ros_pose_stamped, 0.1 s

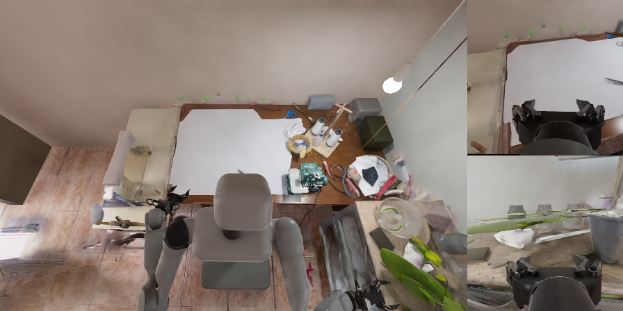R -230 -779 216, 14 -97 -21, -99 -14 0, 89. L 298 326 201, 79 -24 -57, -27 -96 2, 89. Camera -121 -28 1427, 47 3 -88, 2 -100 -2
right_pose: {position: {x: -0.2299, y: -0.7793, z: 0.2164}, orientation: {x: 0.586, y: -0.511, z: 0.475, w: 0.411}}
right_gripper: {position: 0.0886}
left_pose: {position: {x: 0.2984, y: 0.3259, z: 0.2006}, orientation: {x: 0.877, y: -0.117, z: 0.460, w: 0.073}}
left_gripper: {position: 0.0894}

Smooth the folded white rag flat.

finished: true
